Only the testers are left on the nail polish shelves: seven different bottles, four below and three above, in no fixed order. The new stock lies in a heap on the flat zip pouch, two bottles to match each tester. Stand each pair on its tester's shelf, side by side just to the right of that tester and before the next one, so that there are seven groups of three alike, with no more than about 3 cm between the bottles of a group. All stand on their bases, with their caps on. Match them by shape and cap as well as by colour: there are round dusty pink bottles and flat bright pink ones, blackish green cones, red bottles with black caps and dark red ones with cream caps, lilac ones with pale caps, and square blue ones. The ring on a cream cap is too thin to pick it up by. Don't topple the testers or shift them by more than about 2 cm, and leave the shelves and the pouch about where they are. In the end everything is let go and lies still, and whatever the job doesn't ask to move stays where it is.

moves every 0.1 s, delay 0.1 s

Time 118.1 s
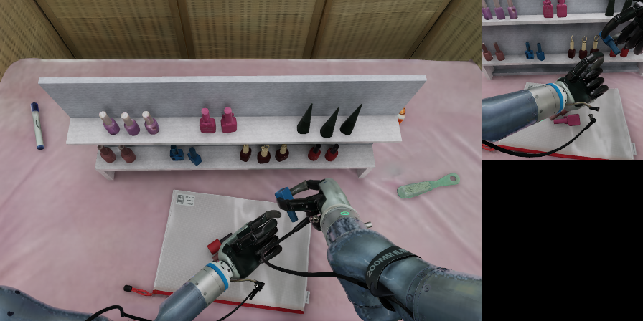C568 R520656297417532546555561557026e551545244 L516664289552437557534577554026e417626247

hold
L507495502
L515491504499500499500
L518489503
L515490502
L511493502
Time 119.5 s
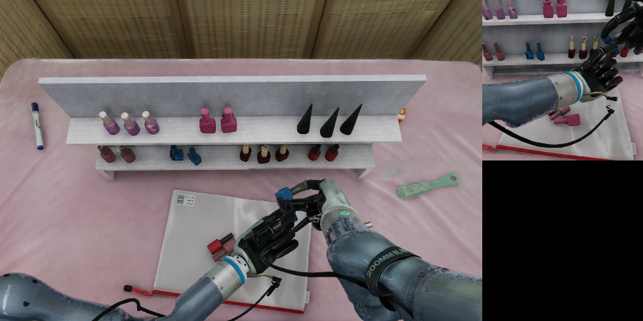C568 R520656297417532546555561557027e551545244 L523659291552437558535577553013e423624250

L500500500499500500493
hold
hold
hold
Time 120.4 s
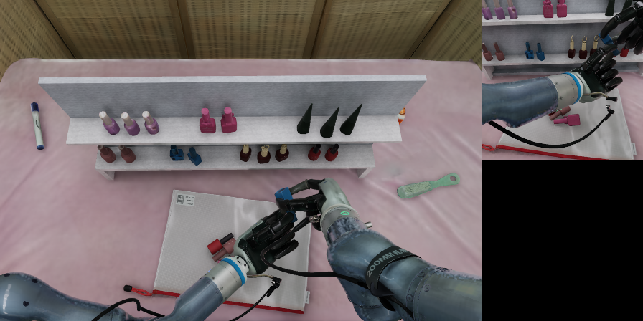C568 R520656297417532546555561557037e552544243 L523659291552437559535578552013e422623251

R507494500 L495503499504502504493
R513487500 L490508499507504507493
R522478503500500499500 L488510500512506513493
R526473504 L489509500516508518493
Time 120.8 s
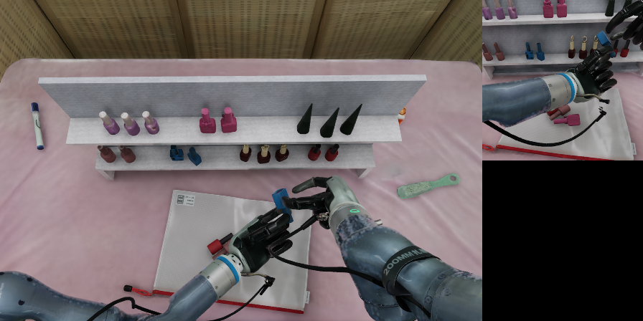C568 R523653297417533545555561557038e554542241 L521661291559437551531576557013e421621251

R525475515504493496500 L490505502518509520493
R521480523508485493500 L490504502518510520493
R515495521510481492500 L490503503518510520493
R511508516511480492500 L490503503517509521493
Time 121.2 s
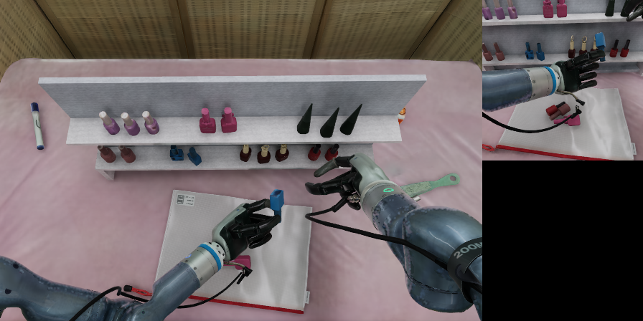C568 R532644303414537534550552570038e561539235 L517664291581447526520566572013e420612256

R508515507510477492500 L491502503517509520493
R509515504510477493500 L491501503517509520493
R514510502511479494500 L491501504518509520493
R516506500512479494500 L491500505517509520493
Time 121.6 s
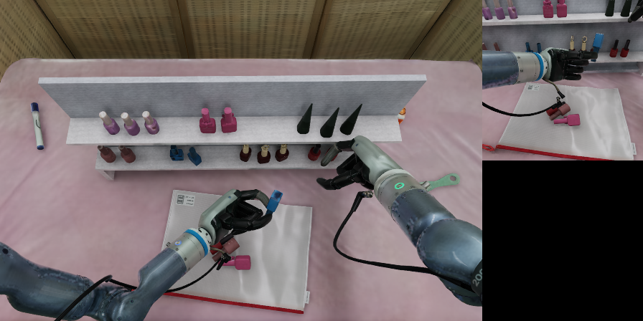C568 R537649307411544512529534589038e575547237 L513665292595471503513551585013e422601260

R520500498512479495500 L491501505517509520493
R523495498512479495500 L491500505518508520493
R521494500510483496500 L492501505517508521493
R517494502508486498500 L492501505517508521493
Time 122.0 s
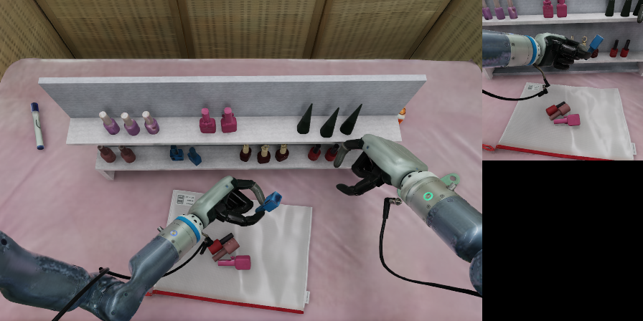C568 R547649306415552491499515599038e594558229 L509665294599506485512529595013e428589263

R507496501504492499500 L492500506517508520493
R503497502 L491501505517508520493
R498498501 L491500506517508520493
L492500506517508521493e517486498
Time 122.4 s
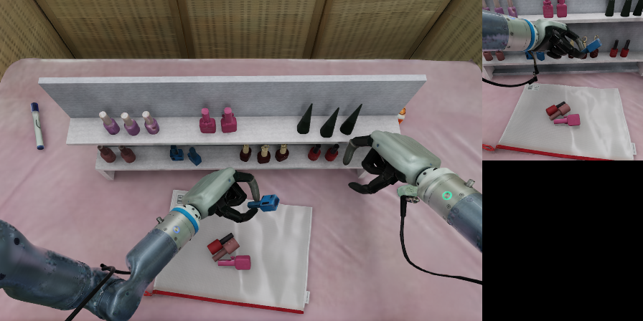C568 R549648306416553487493512599038e600563224 L506666297590539479519509598013e436581263

L492501506518508521493e518488498
L492501506517508520493
L492502506517508520493
L492502506517508520493
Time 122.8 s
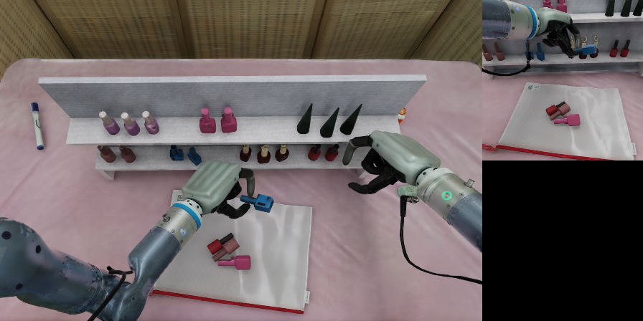C568 R549648306416553487493512599038e600563224 L503667299573566483529493595013e444577262

L492503505517507521493
L492503505517507521493
L493503505517508520493
L492503507518508521493
